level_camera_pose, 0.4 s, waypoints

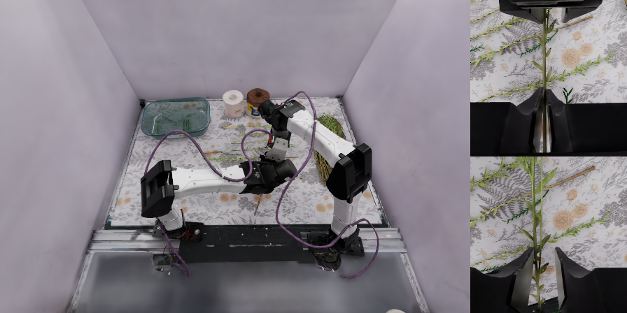R 158 707 463, 19 93 31, 93 -7 -35, 25. L 115 695 367, 26 56 78, 94 2 -33, 5. Camera 850, -2 86 52, 100 3 0
R540677366519593531593493465025 L529674342526556578594502467005

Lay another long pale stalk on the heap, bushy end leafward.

R538676368515592536594498465026 L529674342526557578594502467000
